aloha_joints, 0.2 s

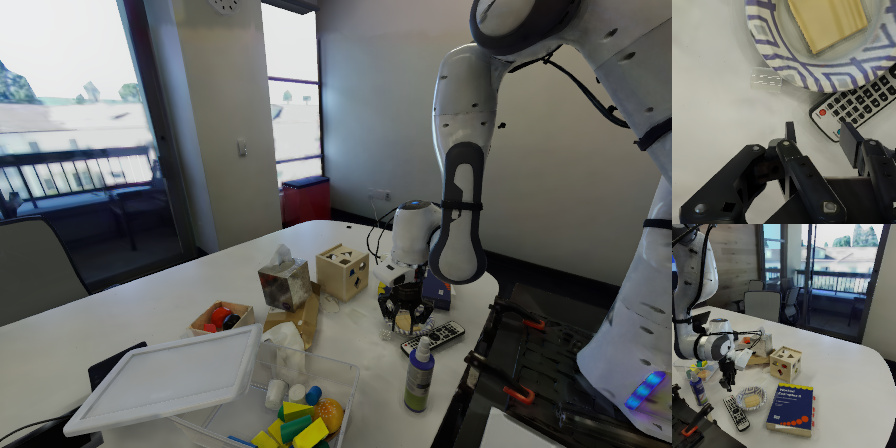R joints -4 37 -3 -146 -28 184 -93, 397 -5 79, 1 1 -100, -92 -39 -1, 42. Camera 171 536 603, 59 -72 -37, -78 -63 -2
[-0.068, 0.645, -0.056, -2.555, -0.481, 3.213, -1.623, 0.48]

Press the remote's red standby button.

[-0.253, 0.370, 0.105, -2.692, -0.471, 3.043, -1.684, 0.94]
